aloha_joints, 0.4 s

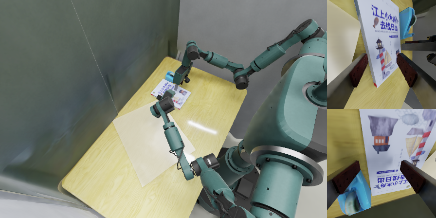R joints -64 107 -112 83 6 -104 30, 502 -201 41, 7 23 -97, 1 97 23, 63. L joints -114 -119 119 -65 -21 66 -27, 500 -72 51, 14 -71 -69, -17 -71 69, 45. Camera 210 464 967, 27 -44 -86, -86 -51 0
[-1.991, -2.079, 2.084, -1.129, -0.358, 1.153, -0.472, 0.52, -1.112, 1.863, -1.956, 1.454, 0.101, -1.814, 0.519, 0.74]

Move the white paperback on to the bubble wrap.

[-1.994, -2.079, 2.078, -1.104, -0.365, 1.134, -0.462, 0.52, -1.120, 1.861, -1.959, 1.444, 0.096, -1.797, 0.517, 0.73]
